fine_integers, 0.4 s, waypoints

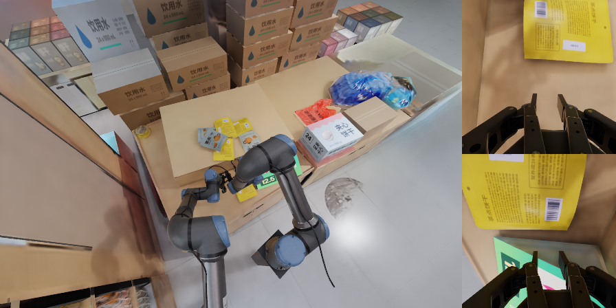R 478 -549 77, -5 -26 -96, 98 -21 1, 33. L 533 -324 75, -6 -26 -96, -96 28 -1, 32. Camera 118 -54 1376, 40 -32 -86, -64 -77 0
47760,-54854,7700,23022,18489,-3041,3318,53305,-32372,7478,17504,-23418,2472,3240

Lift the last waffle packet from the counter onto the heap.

47770,-54498,6015,23016,18464,-2957,3282,53148,-32507,6019,17385,-23292,2711,3166
